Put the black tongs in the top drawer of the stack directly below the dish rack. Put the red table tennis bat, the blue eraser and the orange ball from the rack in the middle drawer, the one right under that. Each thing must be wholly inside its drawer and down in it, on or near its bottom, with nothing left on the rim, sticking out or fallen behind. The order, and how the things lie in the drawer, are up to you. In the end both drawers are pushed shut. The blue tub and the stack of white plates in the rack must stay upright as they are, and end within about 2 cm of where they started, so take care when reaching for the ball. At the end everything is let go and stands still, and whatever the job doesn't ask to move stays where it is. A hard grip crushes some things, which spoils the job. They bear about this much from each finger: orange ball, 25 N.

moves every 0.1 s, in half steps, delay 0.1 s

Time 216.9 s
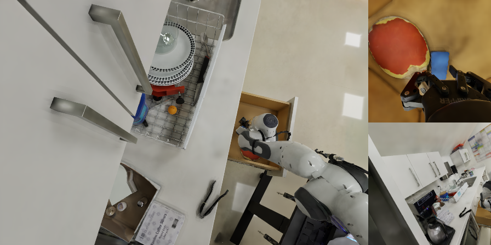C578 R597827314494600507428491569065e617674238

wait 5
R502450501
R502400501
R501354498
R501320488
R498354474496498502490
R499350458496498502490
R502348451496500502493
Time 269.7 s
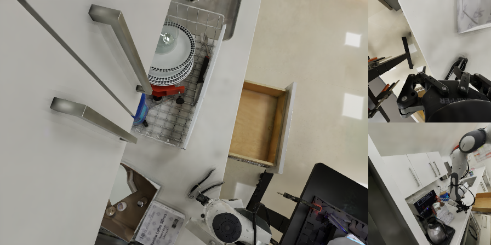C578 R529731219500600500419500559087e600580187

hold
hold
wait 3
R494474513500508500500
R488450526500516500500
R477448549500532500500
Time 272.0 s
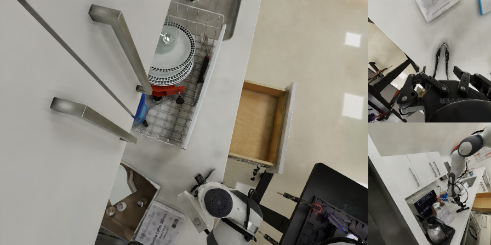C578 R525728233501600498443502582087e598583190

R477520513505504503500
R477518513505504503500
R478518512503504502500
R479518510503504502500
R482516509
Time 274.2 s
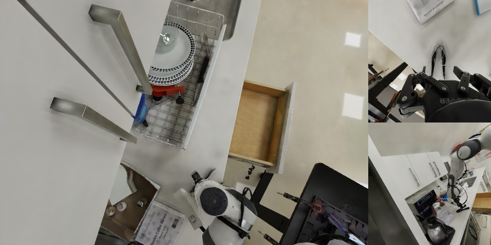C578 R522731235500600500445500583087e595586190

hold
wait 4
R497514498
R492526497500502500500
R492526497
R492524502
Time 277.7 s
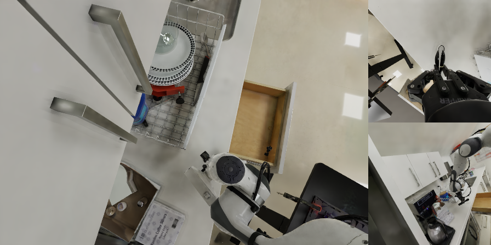C578 R531723257498600501436498577024e601583197

R559478580498476496490
R557478581498476496490
R555480580498476496490
R563482575498476496490
R570484571498474496490
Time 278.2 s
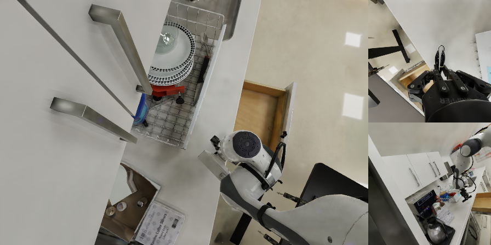C578 R542722273498600501429498570024e604583204

R575488564498474496490
R583488553498474496490
R589488543498474496490
R594488532497474498490
R600488519497474498490
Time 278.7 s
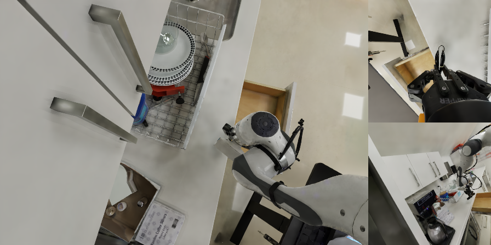C578 R556723285499600501421499561024e608583210

R604486509498474499490
R605482501500476500490
R603490497500476500490
R601498493502476501490
R598506493501476503490
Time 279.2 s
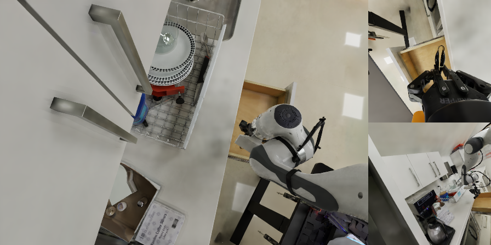C578 R573726289501600500415501553024e614581213

R585526494501478503490
R573540496499482502490
R559552498499484502490
R539568499499488502490
R524582504501490503490
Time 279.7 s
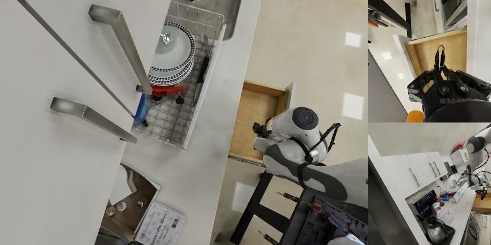C578 R588734289501600500411501545024e617583218

R514590504501492503490
R506594509501492503490
R500594514501494503490
R496592521501494503490e478576550
R493590522501494503490
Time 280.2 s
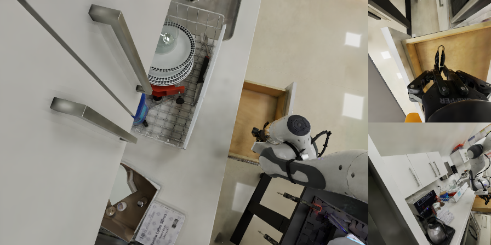C578 R592751288501600500410501543024e614593227

R493582522501494503490
R491572521501494503490
R492560519499496504490
R492546519499496504490
R492534519499496504490
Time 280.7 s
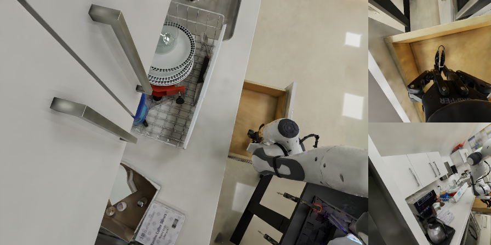C578 R592766288502600500410502543024e610604233

R491524518499494504490
R490518515499494504490
R491514513499496504490
R492514512
R494514513
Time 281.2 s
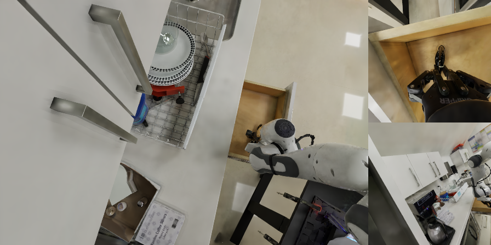C578 R592772289501600499410501543024e610610235

R494512513501496503490
R494506513501494503490
R492500512501494503490
R492496512501496503490
R492494512501496503490
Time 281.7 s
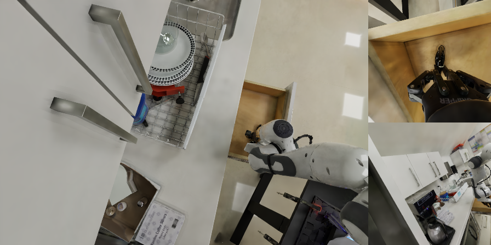C578 R592775289502600500410502543024e609613236

R493492510501496503490
R493492510
R494494508
R497494505
R499496502
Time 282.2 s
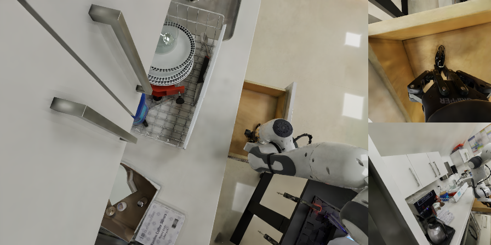C578 R591775290501600500409501542024e609613236

hold
R501496498
R499496497
R499496497
R499496497
R499496497
R501496498
R501496498
R501496498
R502498497
R502498497
R502500497
R502500497
R502500497
R502498497
hold
R501498498500500500540
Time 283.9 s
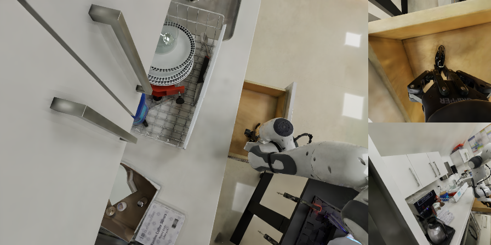C578 R591775291500600500409500541024e610613237

R501498498500500500540
R501500498500500500540
R501500498500500500532
R501500498500500500523
R500500500500500500513
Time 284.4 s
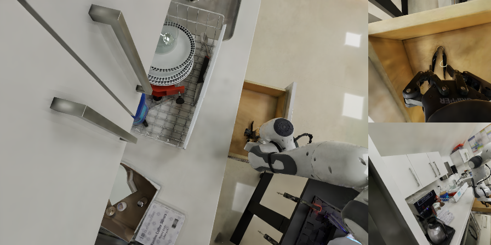C578 R591774290500600500409500541057e610612237

hold
hold
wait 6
R500452500
R500402500
R502356501
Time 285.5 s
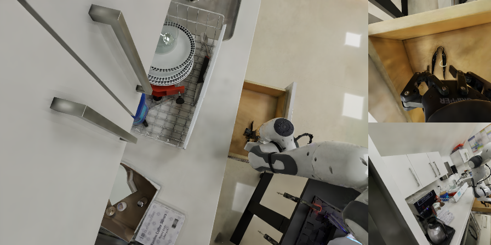C578 R591773291500600500409500541066e611610236

R506328499500498500500
R519332518498496506500
R533348534499492512500
R556388542499490516476
R577424544499490519476
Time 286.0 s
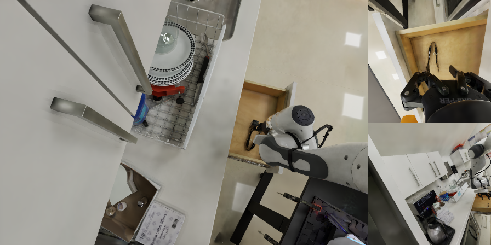C578 R591745296495600500409495540064e619592229

R580450539500492522479
R584472522500492522489
R583482509500492522500
R582488499500492522500
R584490493501492520500
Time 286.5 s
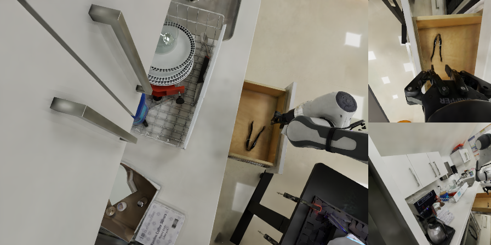C578 R608737302482598499408483536041e636585230

R586492490501492520500
R585494487501492520500
R587496488501492520500
R589496490501492520500
R588498491501492520500
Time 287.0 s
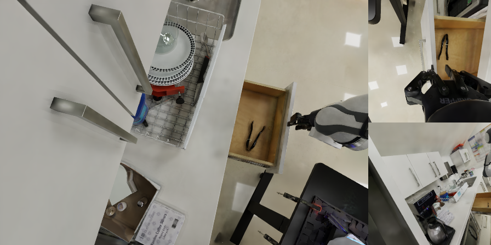C578 R626736300469595498409472531041e652583231

R583512491500492522500
R579528490502492523500
R572542493501492524500
R553570497501494524500e564562541
R535590504501494524500e563582554
